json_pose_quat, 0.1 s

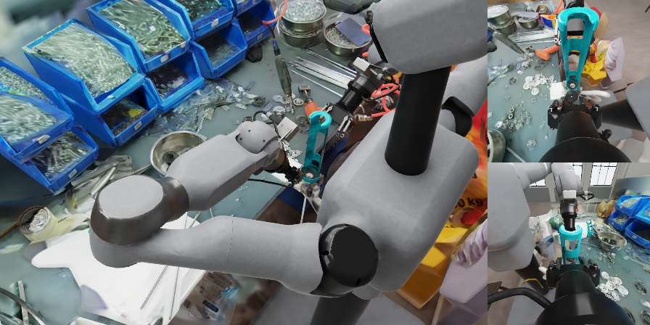R 238 -156 176, 13 81 -58, 99 -16 0, 52. L 255 -87 101, -8 -52 -85, -99 15 0, 41. Camera -71 542 1016, 39 -49 -78, -78 -62 0
{"right": {"position": [0.238, -0.156, 0.176], "rotation": [0.300, -0.677, -0.574, -0.350], "gripper": 0.052}, "left": {"position": [0.255, -0.087, 0.101], "rotation": [0.208, 0.626, -0.730, 0.179], "gripper": 0.041}}

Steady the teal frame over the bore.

{"right": {"gripper": 0.038}, "left": {"position": [0.250, -0.091, 0.099], "rotation": [0.210, 0.624, -0.732, 0.177], "gripper": 0.020}}
